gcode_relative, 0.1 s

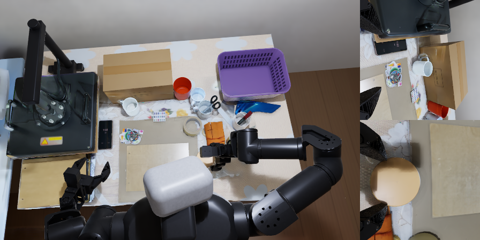R 249 -169 40, 3 30 -95, 100 -6 2, 76. L 266 335 215, 78 -22 -59, -26 -97 1, 92. Camera 77 -13 1296, 29 -2 -96, -9 -100 -1

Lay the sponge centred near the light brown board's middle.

T1 G91 G1 X3.4 Y29.6 Z-2.7 A0.7 B0.2 C3.9 S69.7
